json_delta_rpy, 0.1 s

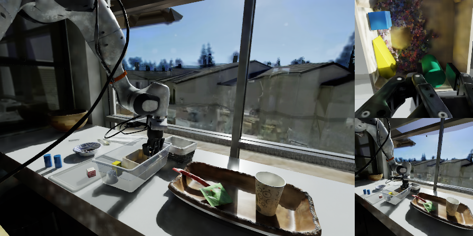R 583 5 65, -2 12 -99, 100 0 -2, 38. Camera -13 -469 435, 84 49 -22, 50 -86 2

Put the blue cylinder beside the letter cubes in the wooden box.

{"arm": {"position": {"x": -0.5, "y": -0.4, "z": 2.3}, "rotation": {"roll": -0.1, "pitch": 0.1, "yaw": 0.0}}}
